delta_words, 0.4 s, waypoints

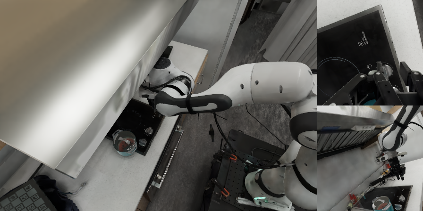R -6 745 466, -5 100 2, 72 5 -69, 33. Camera 1065, 0 83 56, 100 0 0

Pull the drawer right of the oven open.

R right 97 up 14 away 84 tipnear 1 cw 32 tipright 1 close 1
